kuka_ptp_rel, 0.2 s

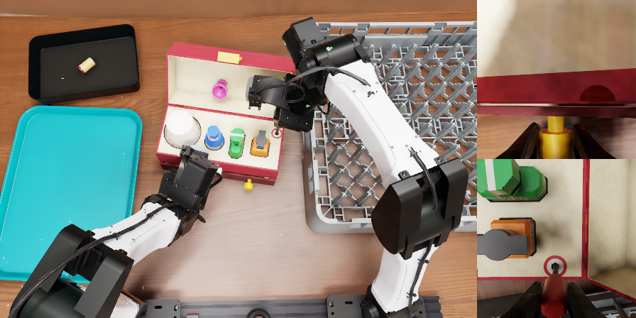R joints 21 116 107 -75 -15 -58, 377 -62 162, 4 29 -96, 98 -19 -2, 15. L joints -29 90 30 -1 -24 -8, 299 151 23, 58 11 -81, -18 -95 -26, 21. Camera 32 36 907, 33 -1 -94, -2 -100 1

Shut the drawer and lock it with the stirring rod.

R: GRIP(8.7)
L: PTP_REL {A1 0.37, A2 0.87, A3 0.88, A4 0.14, A5 0.19, A6 0.35}
L: GRIP(15.4)
